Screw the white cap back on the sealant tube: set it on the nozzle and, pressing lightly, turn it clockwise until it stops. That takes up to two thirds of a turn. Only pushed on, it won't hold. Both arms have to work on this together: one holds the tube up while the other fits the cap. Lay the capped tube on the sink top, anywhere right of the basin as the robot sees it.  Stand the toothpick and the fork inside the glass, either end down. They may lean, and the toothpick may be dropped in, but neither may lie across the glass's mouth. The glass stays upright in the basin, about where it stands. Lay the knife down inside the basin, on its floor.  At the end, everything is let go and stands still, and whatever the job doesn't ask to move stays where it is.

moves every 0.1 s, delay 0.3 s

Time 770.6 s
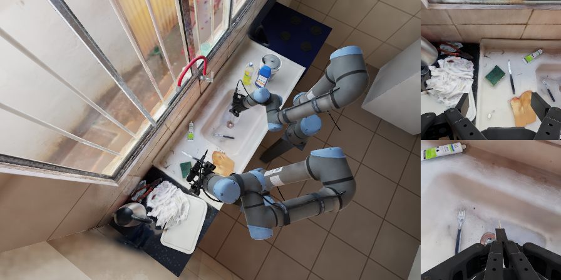C574 R532820389448583518532500595001 L480741275460588526552498585088

R514527504509524511499
R508529502504511504499
R506525501501504501499
R502515501
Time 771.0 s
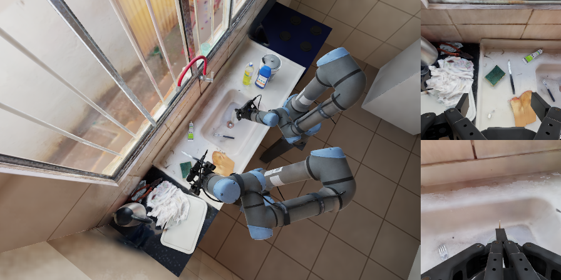C574 R539826391447566554571500570001 L480741275460588526552498585088

R501508501
hold
hold
hold
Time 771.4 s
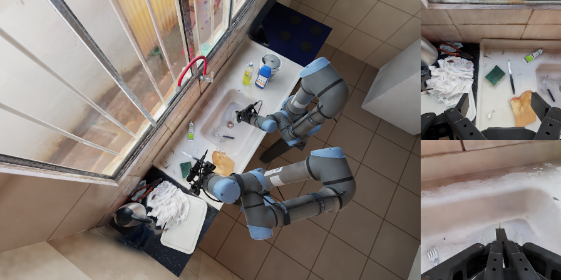C574 R541832392448565556574500568001 L480741275460588526552498585088

hold
R500500500500500500521
R500500500500500500521
R500500500500500500522
R500500500500500500510
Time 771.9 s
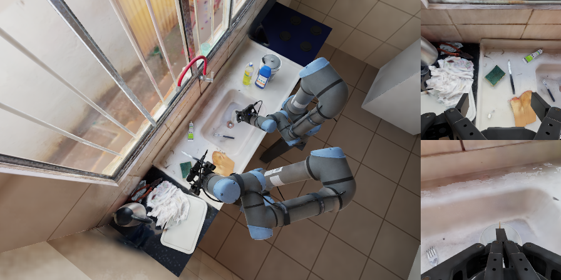C574 R541832392448565556574500568001 L480741275460588526552498585088

R502492498
R503484496
R503476488499505500500
R502475483498510499500
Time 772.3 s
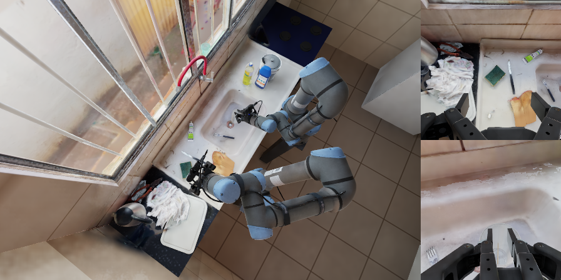C574 R541832392448565556574500568024 L480741275460588526552498585088

R499480476493523497508
R500489484494521497508
R498494480491530495507
R499500477487540495500
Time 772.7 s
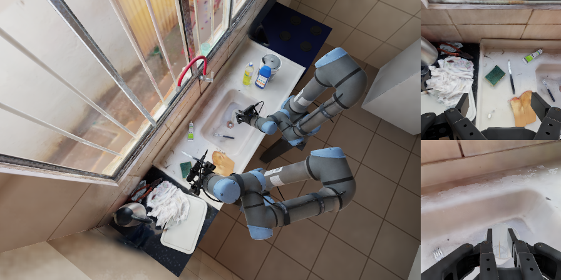C574 R542824386456567560581500559024 L480741275460588526552498585088

R495501467481557496500
R498511469479561499508
R497514469479560502508
R497519471480560507512
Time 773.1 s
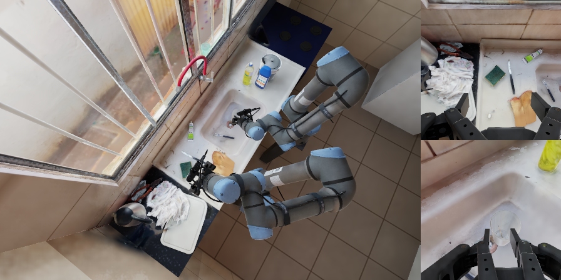C574 R541823378491579561599501513031 L480741275460588526552498585088

R496520473482560510500
R496524476485561513507
R495526478487560515500
R496529481491560518506
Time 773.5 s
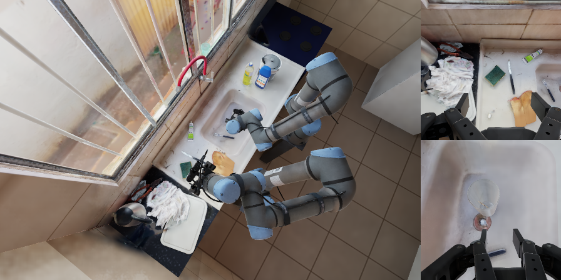C574 R540829367522592532580501441043 L480741275460588526552498585088

R497530484494560520500
R497530487497552518500
R497530489499543515500
R497533490501525508500
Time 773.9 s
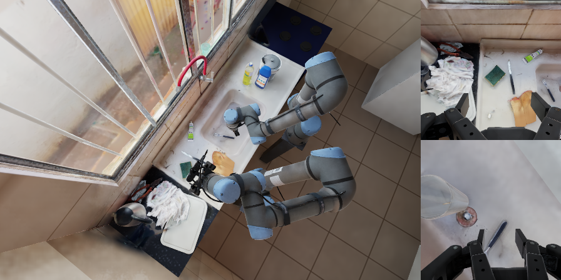C574 R538839359514599504517502402049 L480741275460588526552498585088

R499536491501514504500
R499532493501504501500
R500527495
R500516498
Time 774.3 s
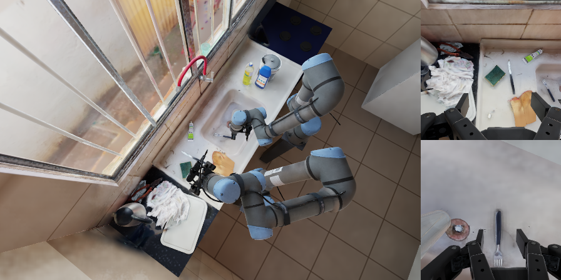C574 R536850356501600501478501403049 L480741275460588526552498585088

R501507500
hold
hold
hold
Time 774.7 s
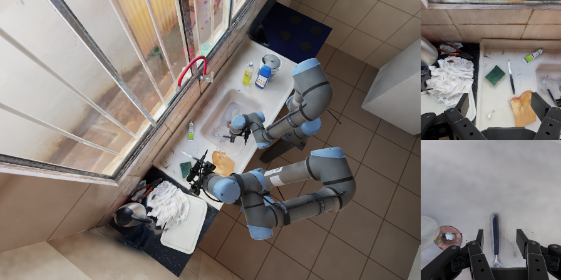C574 R536857354500600501476501403049 L480741275460588526552498585088

R500508501
R498515502500498500500
R497528503
R497533504
R498529502
R500519501
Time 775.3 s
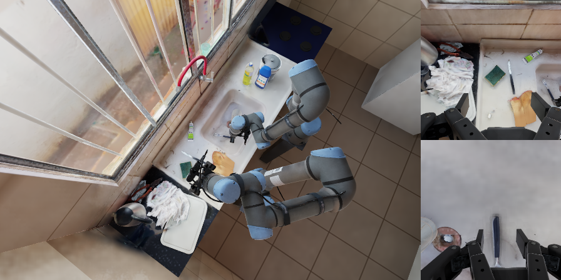C574 R536861355500600501478501403049 L480741275460588526552498585088

R500508500500499500485
R500504500500499500485
R501501500500500500486
hold
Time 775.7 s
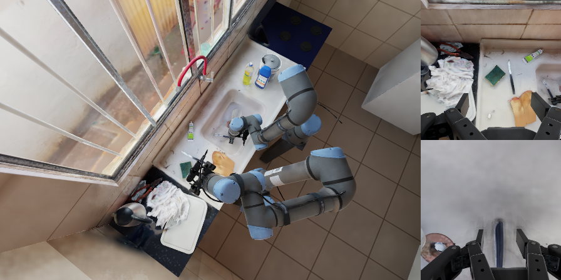C574 R535869356500600501478501403049 L480741275460588526552498585088

hold
hold
hold
hold
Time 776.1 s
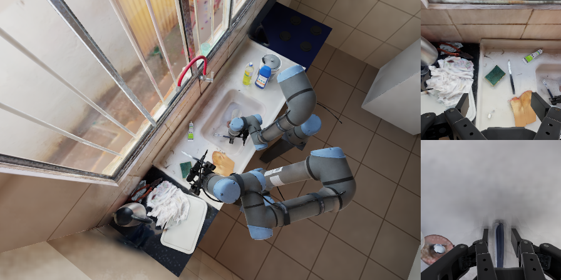C574 R535869356500600501478501403035 L480741275460588526552498585088

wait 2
R500500500500500500483
R500500500500500500483
R500500500500500500466
R500500500500500500481
R500500500500500500483
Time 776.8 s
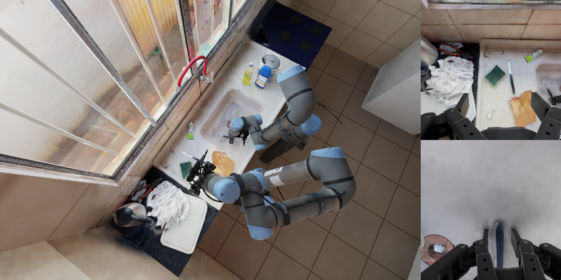C574 R535869356500600501478501402019 L480741275460588526552498585088

R500500500500500500487
R500500500500500500487
R500500500500500500487
hold
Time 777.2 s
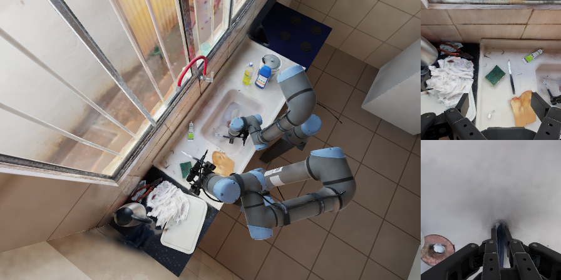C574 R535869356500600501478501402013 L480741275460588526552498585088

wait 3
R500494500
R500488500
R499473500
R499463500
R498465500
R499475500
R499488500
R499493500
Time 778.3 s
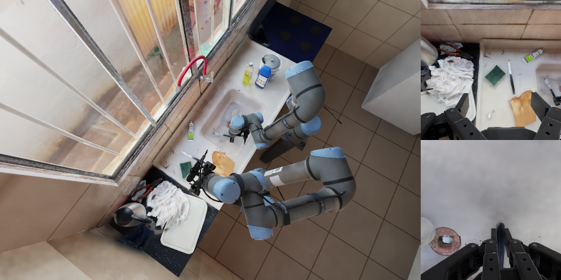C574 R535859356500600501478501402013 L480741275460588526552498585088

hold
hold
hold
R501491504
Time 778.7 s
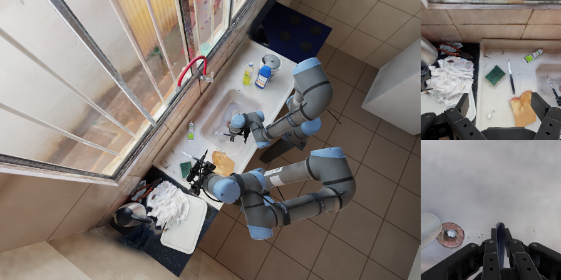C574 R535856356500600501478501402013 L480741275460588526552498585088

R502483508
R504463516499496495490
R505451521498493490490
R507439526497483477490
R509440527497476467490
R508437528500468456490
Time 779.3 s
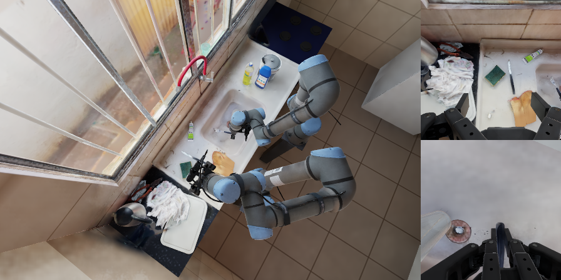C574 R537845360506600500482501402013 L480741275460588526552498585088

R510440528504467453490
R509439530511465452490
R509439531515465453490
R508440533521465456490
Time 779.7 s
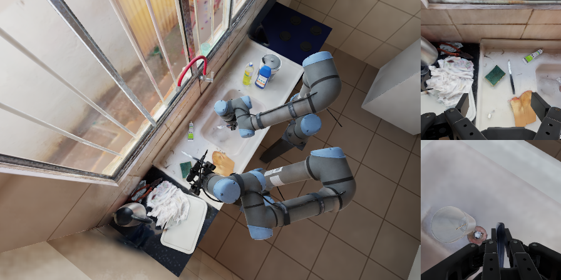C574 R540823370550586510517501401013 L480741275460588526552498585088

R507440535525465458490
R507456536523471468490
R506471536520478476490
R506508527511489488490
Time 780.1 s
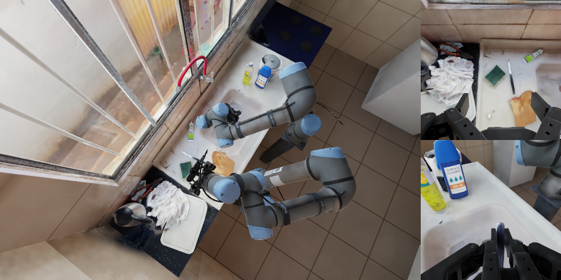C574 R543801382574541553558501419013 L480741275460588526552498585088

R504534518506494494490
R502563507
R501573502
R501567498
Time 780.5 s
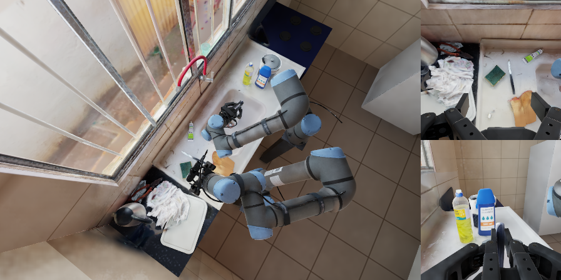C574 R545799392567514572573500432013 L480741275460588526552498585088

R501554498
R501536499
R501528499
R501515499
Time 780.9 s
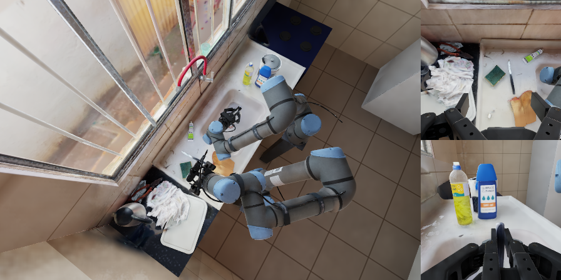C574 R545820393567514573574500432013 L480741275460588526552498585088

R501508499
R501502500500500500532
R501501500500500500532
R501500500500500500532
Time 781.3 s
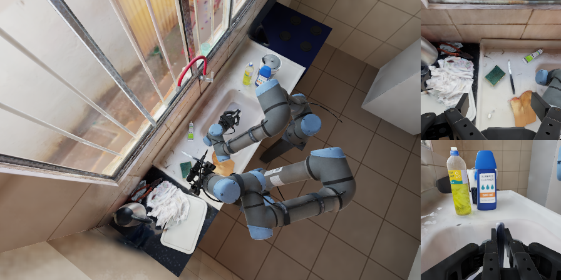C574 R545829393567514573574500432013 L480741275460588526552498585088

R500500500500500500521
R500500500500500500508
hold
hold
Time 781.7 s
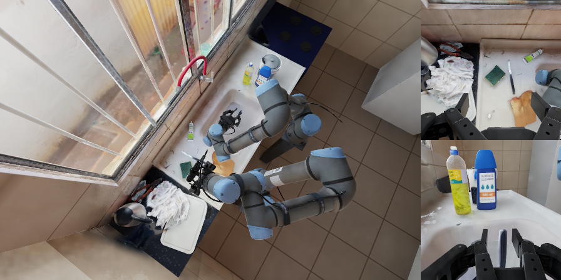C574 R546829393567514573574500432045 L480741275460588526552498585088

R496493496
R492486492
R473475482499499501500
R458470476498498502500
R437479472492491507500
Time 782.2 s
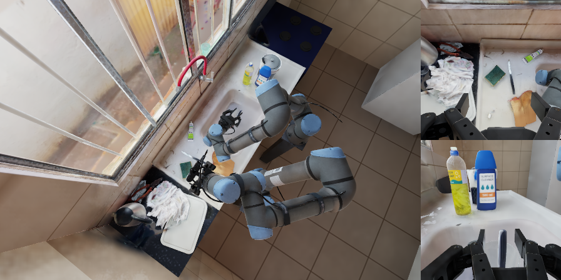C574 R545827391567514573574500432045 L480741275460588526552498585088

R430492474486486511500
R422504476477477515507
R421505476472474517507
R421509476467470516508
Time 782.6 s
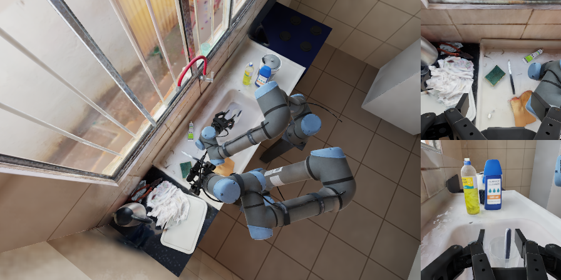C574 R529820384562521576578500437045 L480741275460588526552498585088

R422510475466471514500
R423511475466472509500
R423511475468473507500
R427512477476480503500
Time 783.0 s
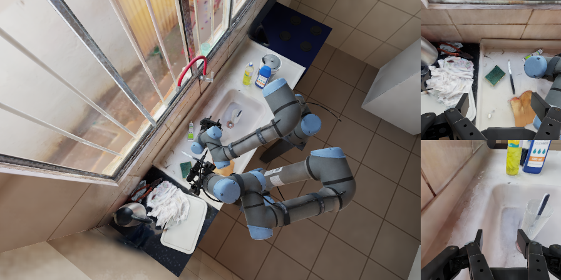C574 R497823374524563574595500470053 L480741275460588526552498585088

R430514478483485502500
R448511484492494500500
R465508489496497500500
R485504496
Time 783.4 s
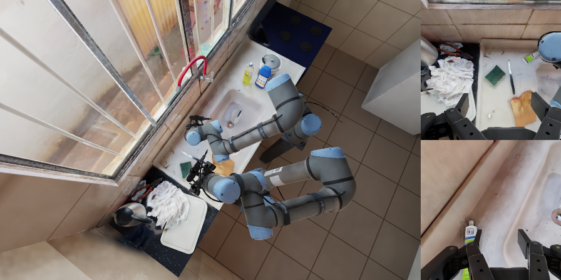C574 R470827365502585553600500496053 L480741275460588526552498585088

R494503499
R500501501
hold
hold
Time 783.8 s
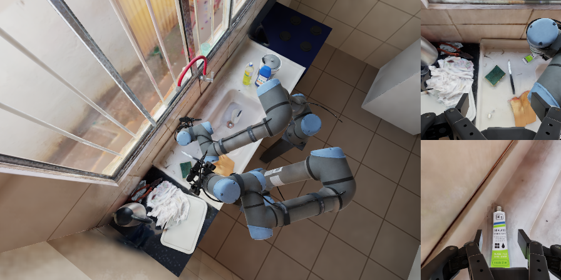C574 R462829362500587550600500499053 L480741275460588526552498585088

hold
R501508502500500500488
R503516505500500500489
R505529508500500500489
R506536510
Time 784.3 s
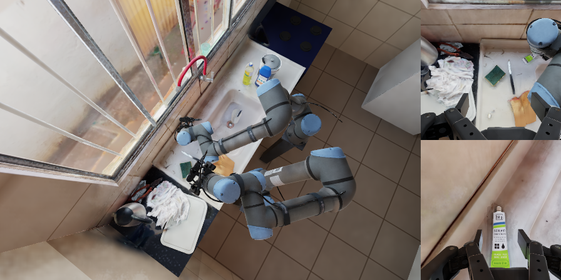C574 R462830363500587550600500499053 L480741275460588526552498585088

R504531508
R502521506
R498508503
R496504502
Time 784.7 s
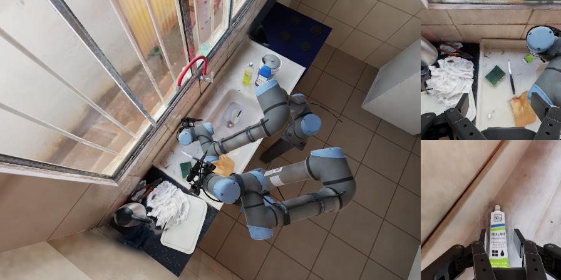C574 R463841365500587550600500499042 L480741275460588526552498585088

R496500501500500500489
R498500500500500500489
R500500500501500500489
R500500500
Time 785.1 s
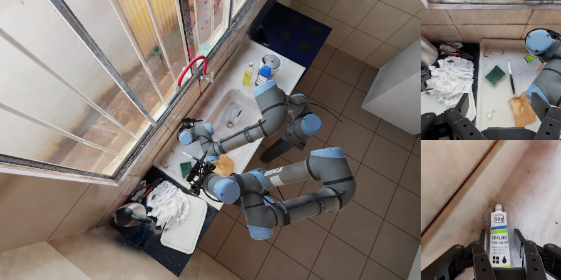C574 R462842366500587550600500499042 L480741275460588526552498585088

hold
hold
hold
hold
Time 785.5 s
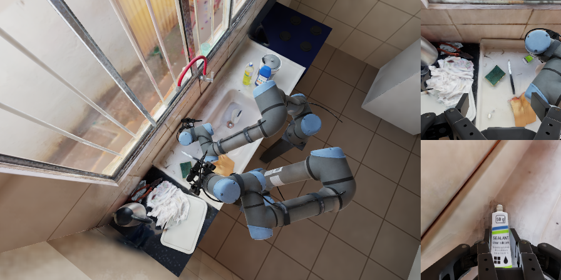C574 R462842366500586550600500499031 L480741275460588526552498585088

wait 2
R500500500500500500469
R500500500500500500469
R500500500500500500470
R500500500500500500473
R500500500500500500473
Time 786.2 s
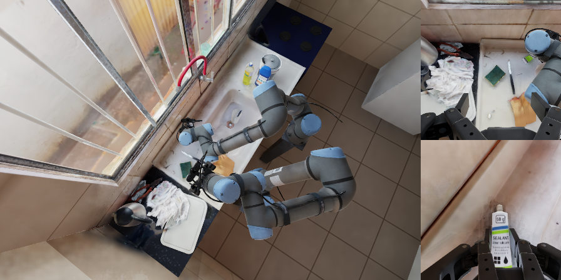C574 R462842366500586550600500499027 L480741275460588526552498585088

R500500500500500500473
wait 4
R501494500
R501487500
R505472497
R509460493
R511464491
R511475493
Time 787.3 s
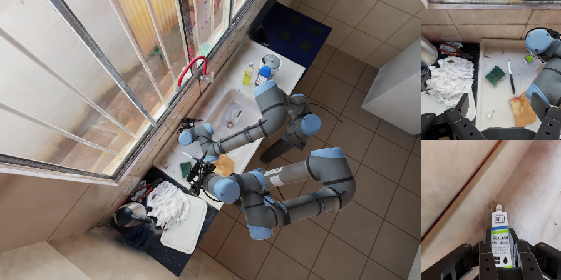C574 R463839366501586551600500499027 L480741275460588526552498585088

R507489496
R504494498
hold
hold
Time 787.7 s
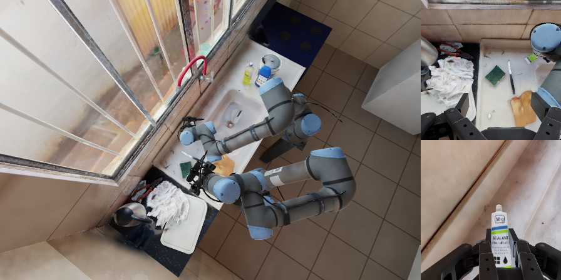C574 R466829364500586551600500499027 L480741275460588526552498585088

hold
R505492502 L502509498499502499500
R510486505 L505518496498503497500
R521472511502494500490 L511541491495508493488
R529463515504488500490 L515557487493511490488
R535454514509473502490 L519572483490515488479
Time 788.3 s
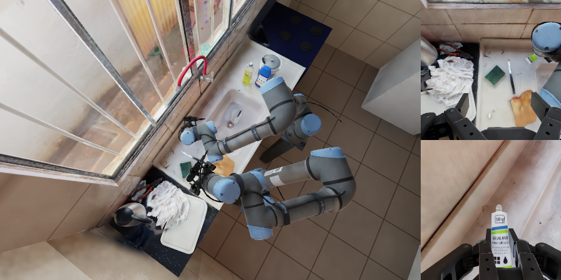C574 R468827364500586550600500499027 L480743274461588526554499584088

R535454510512462503490 L520576482489515487489
R536458495515452506490 L521578481488516488481
R536462484515450508490 L520578482487516488489
R532474464514448511490 L520577482487516489480
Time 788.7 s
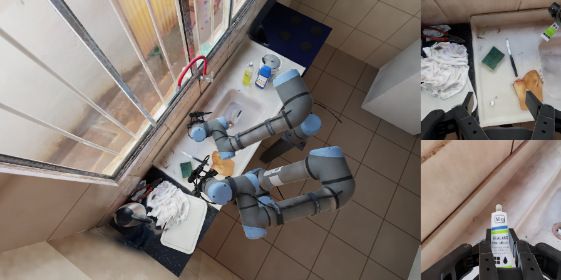C574 R479813368484581556596501527027 L486766269478595521566499575068

R527483455513448513490 L519578483487516489489
R520495446510449514490 L518578484489513492484
R513498464506467510490 L511551490494507496494
R511502462505466511490 L510550491495505497494
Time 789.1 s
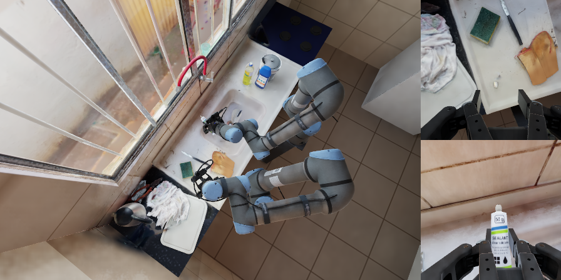C574 R491803358441567545561501579027 L494794262494600508580500561047

R512503455503461513490 L507554493497503498500
R518505440503447518490 L509575492497503498500
R518504438500446518490 L504556496
R518505441497448517490 L502538498
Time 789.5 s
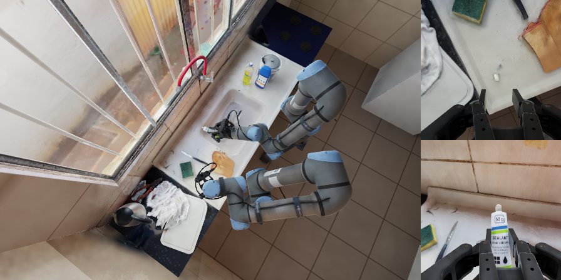C574 R495802343417554514517501598027 L498815259500600500585500553041

R518505442495452515490 L500516500
R519504443493455514490 L501508500
R515504455494468509490
R511504468495477506490
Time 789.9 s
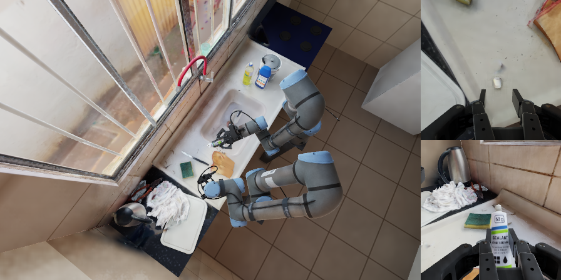C574 R501803323415536462459501591027 L499830258500600500585500553041

R505502485498491502490
R501502495499496501490
hold
hold
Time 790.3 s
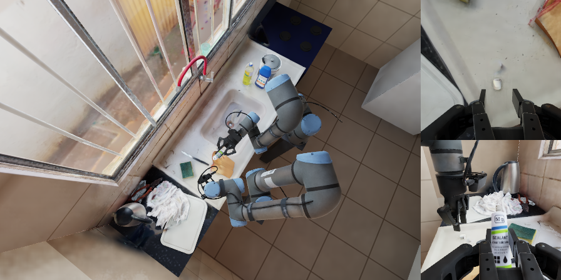C574 R506804308433524430428500569027 L499831258500600500585500553041

hold
hold
R505501505 L501500500499494499500
R510500511 L502500501499489497500
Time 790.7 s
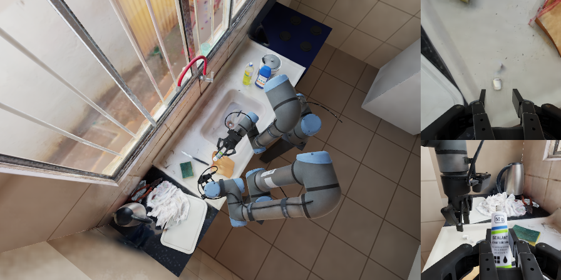C574 R506804307434523428426500568027 L499831258500600500585500553041

R519500521500507500490 L504501502495474493500
R522498526500515501490 L504501502493463491500
R521499525500521500490 L505502502487451490500
R516498520500521501490 L505502502484448490500
R509498510500513500490 L505501503480447492500
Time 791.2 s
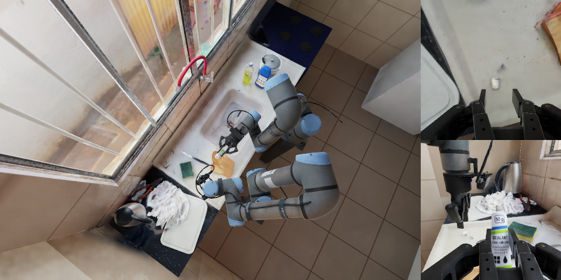C574 R512805313429524434432500573027 L500832258508600496568498574041

R504498504500506501490 L504501503477448494500
L502500503474450498500
L500500503471451500500
L499500503468453504500
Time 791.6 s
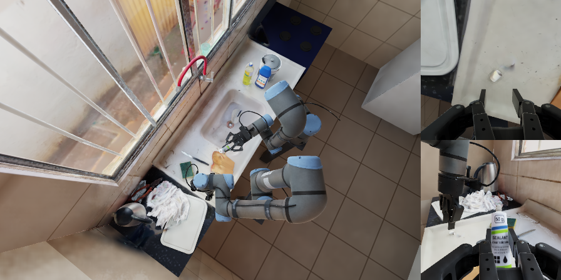C574 R516804318418523448447500585027 L502832259524596483509515598041

L498500504466454507500
L496500505464457511500
L495499505463458514500
L493500506462461518500
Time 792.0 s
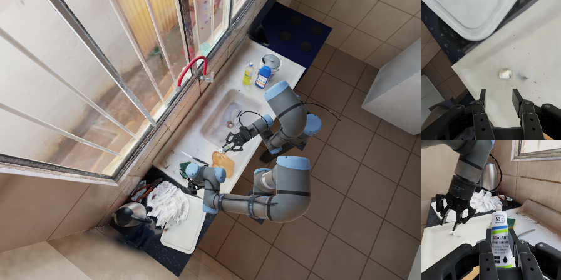C574 R516804318418523448447500585027 L502832260537587466453549574041

L492500506461463520500
L490500508461467524500
L489500509460469527500
L489500511463475529500
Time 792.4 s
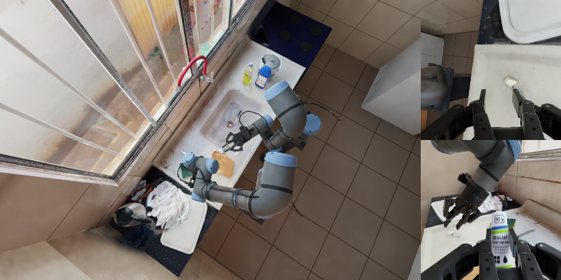C574 R516804318418523448447500585027 L500832262541574448418556514041

L489501511465478529500
L492500509476486523500
L494501506483491516500
L497500503493497507500
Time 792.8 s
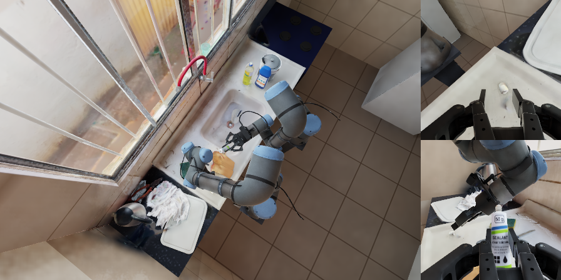C574 R516804318418523448447500585027 L496832266539559430408519465041

L498500501497498503500
hold
hold
hold
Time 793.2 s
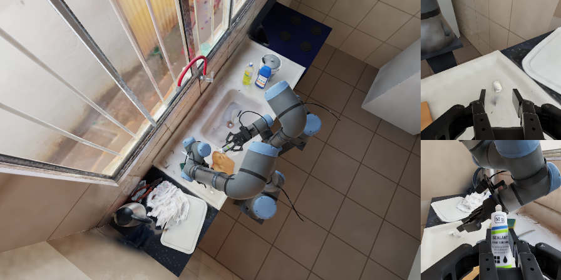C574 R516804318418523448447500585027 L494832267537554424410500456041

hold
L503505494500495500500
L506510487500490500500
L511519477500487500500
L514524472500489499500
L512521477500493499500
L508514485
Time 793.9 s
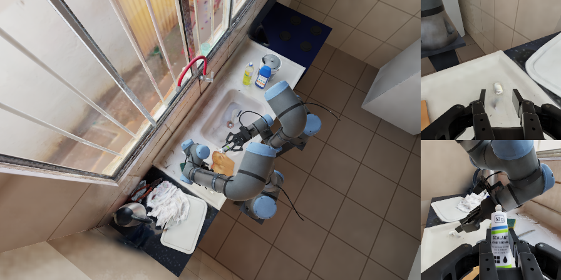C574 R516804318418523448447500585027 L496835263543555428415500448041

L503506495
L502503497
hold
hold
